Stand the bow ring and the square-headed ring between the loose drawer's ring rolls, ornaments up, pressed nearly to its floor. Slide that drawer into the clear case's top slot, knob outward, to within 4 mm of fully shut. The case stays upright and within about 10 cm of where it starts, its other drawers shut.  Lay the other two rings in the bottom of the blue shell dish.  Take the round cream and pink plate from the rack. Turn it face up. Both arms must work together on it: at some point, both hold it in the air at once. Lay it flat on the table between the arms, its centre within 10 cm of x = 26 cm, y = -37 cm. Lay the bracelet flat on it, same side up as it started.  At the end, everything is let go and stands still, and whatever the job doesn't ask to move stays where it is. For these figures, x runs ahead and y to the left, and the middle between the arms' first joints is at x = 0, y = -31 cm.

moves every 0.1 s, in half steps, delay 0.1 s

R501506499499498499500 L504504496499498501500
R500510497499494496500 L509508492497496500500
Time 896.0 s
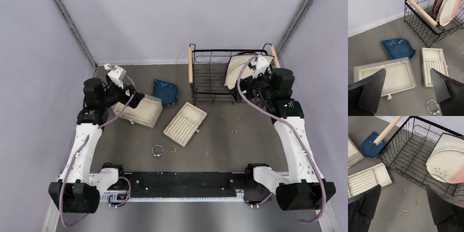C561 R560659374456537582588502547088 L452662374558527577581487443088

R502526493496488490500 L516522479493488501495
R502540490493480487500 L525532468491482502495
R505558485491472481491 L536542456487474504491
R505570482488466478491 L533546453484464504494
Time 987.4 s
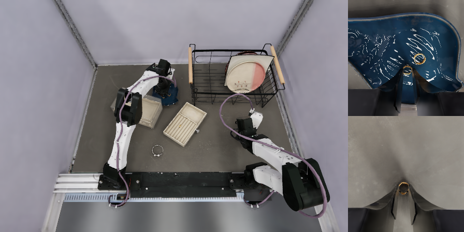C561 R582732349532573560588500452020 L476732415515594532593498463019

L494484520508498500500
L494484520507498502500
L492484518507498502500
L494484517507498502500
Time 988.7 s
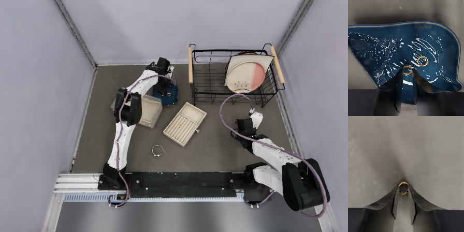C561 R581732349532573560588500453020 L475730417513592536593500464019

R500500500500500500518 L501500499499500499512
R500500500500500500515 L501500499499500499509
hold
L500504497
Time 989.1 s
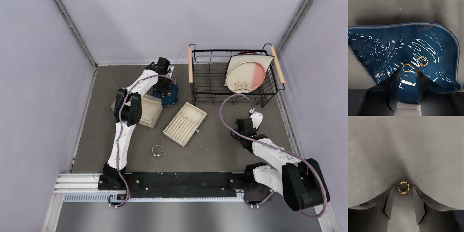C561 R581732349532573560588500453037 L475730418514592536593500464030

L500504497
L500504497
L499504496
L499504496
R500494500 L498494491
R500488500497500500500 L495484486
R501480501493502504500 L492462477
R501472504491502505500 L488446470
R500466511491504508500 L487436466
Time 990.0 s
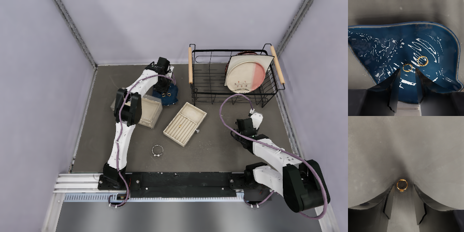C561 R581732348531575558588499453037 L475730417513593536594500465030

R501462510484506512500 L487426466
R503460506477508516500 L488424470
R503466503465508521500 L491440476
R500476497458508525500 L492458477
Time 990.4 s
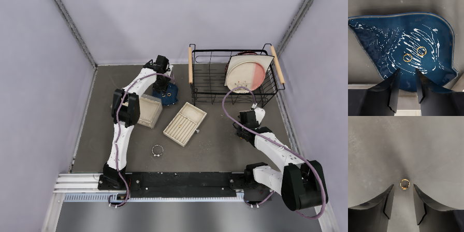C561 R581726350529580553587501451037 L474724415513592536594500465030

R498494489452508528500 L492472480
R495502486451508529500 L494476481
R494508484452508528500 L495476483
R493510487455508528500 L494474484
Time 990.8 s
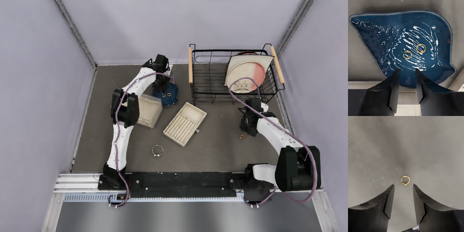C561 R582724351521592533584501446037 L474722414513593535594500465030

R493510490461506525500 L496474487
R495510491465506524500 L499476493
R495508491474504519500 L501486499
R496504493481502515500
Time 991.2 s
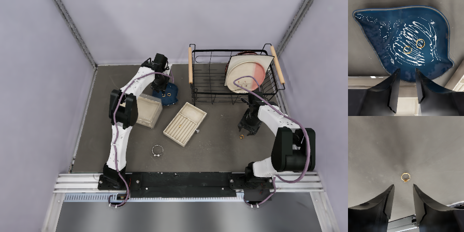C561 R581726350511598515581500442037 L473719412513592536594500465030

R497500494488500508500 L500510497
R499498499493498504500 L500512497
R501496501 L500510500
R503496503 L501508501
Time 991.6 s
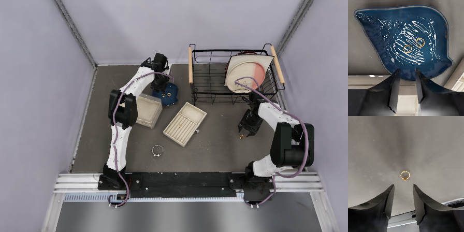C561 R581727349508599510581499441037 L473718412513592536594500465030

R503496503 L501506501
R503498503 L501506501
L501506501
L501506501
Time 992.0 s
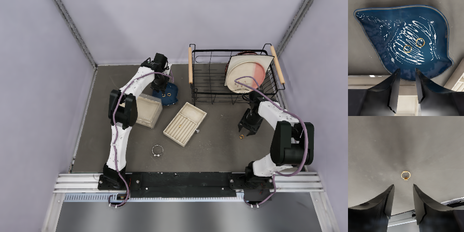C561 R581726350507599509581499441037 L473718412513592536594500465030

L501506501
L501506501
L501506501
L501506501
L501506501
L501506501
L501506501
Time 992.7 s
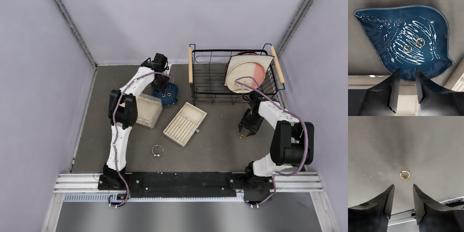C561 R581726349507599508581499442037 L473718412513592536594500465030

hold
hold
L501496501
L501496501
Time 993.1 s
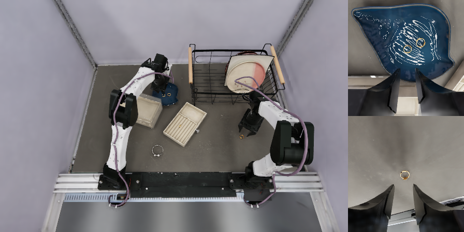C561 R581726349507599508581499442037 L473719412513593535594500465030

L501496501
L501496501
L501496501
L501496501
L501496501
L501496501
R500504500501498501500 L501496501
R500510500501496501500 L501496501
R499522499500490500500
R499530496500486500500 L501496501
R498534491499486501500 L501496501
R496534487499486501500
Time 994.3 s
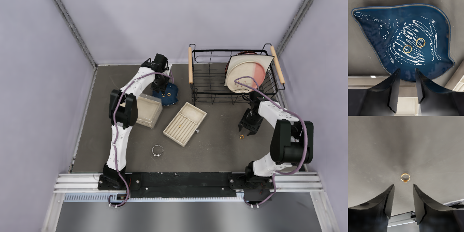C561 R582728350507599509583499444037 L473719412513593535594500465030

R496532487499488501500 L501496501
R496530490500488500500
R496526490500490500500
R496524490500492500500
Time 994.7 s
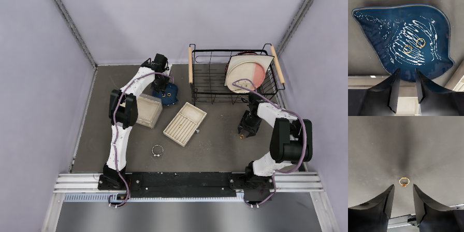C561 R582731350506599509585499447037 L473719412513593535594500465030

R496524490500494500500
R496522490
R495520488
R496516490
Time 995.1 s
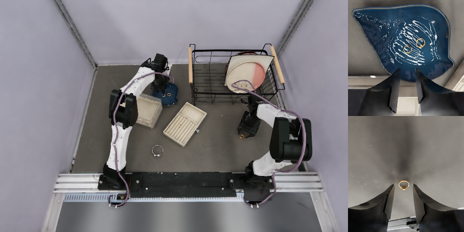C561 R582733350506599510586500449037 L473719412513593535594500465030

R495514488
R495512488
R495512486
R496510487
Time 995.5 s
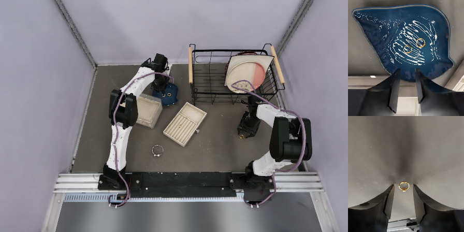C561 R582734350506599510586500449037 L473719412513593535594500465030

R497506494
hold
hold
hold
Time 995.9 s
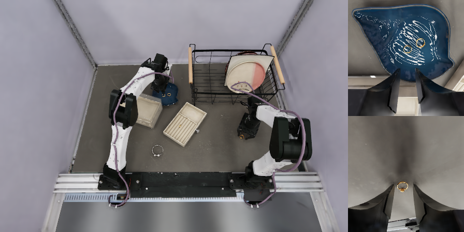C561 R582735348506599509586499449037 L473719412513593535594500465030

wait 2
R500502500
R500504500
R500504500
R499504499
R499504499
hold
R500504500
R500504500
hold
R499504499
hold
R500504500500500500476
R499504499499500501476
R499504499499500501481
